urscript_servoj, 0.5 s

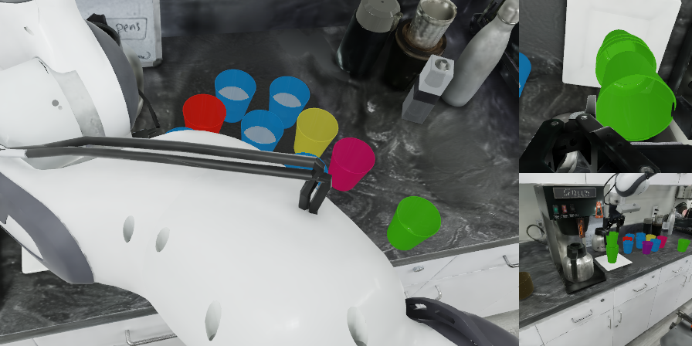R joints 15 17 6 -100 -4 126 13, 638 231 200, 15 3 -99, -14 99 1, 73. Camera 178 164 854, 49 -26 -83, -24 -96 15
servoj([0.2539, 0.2939, 0.1105, -1.7475, -0.0740, 2.2033, 0.2277])
rq_move(44)

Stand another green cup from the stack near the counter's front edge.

servoj([0.1768, 0.1323, 0.0950, -1.8406, -0.0363, 2.1527, 0.1200])
rq_move(158)
